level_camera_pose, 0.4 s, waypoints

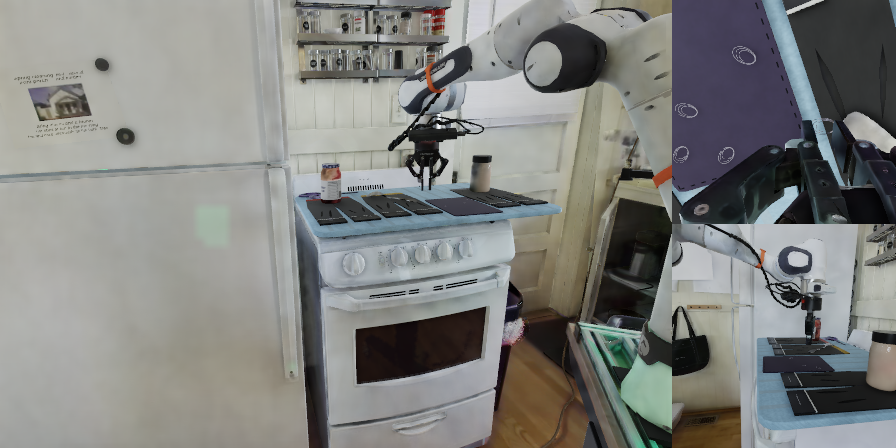R 279 208 1093, 2 100 -1, -98 2 17, 18. Camera 311, -1 28 96, 100 4 0
R570552523502600499402502517018

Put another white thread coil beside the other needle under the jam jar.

R534550498500600500401500489000
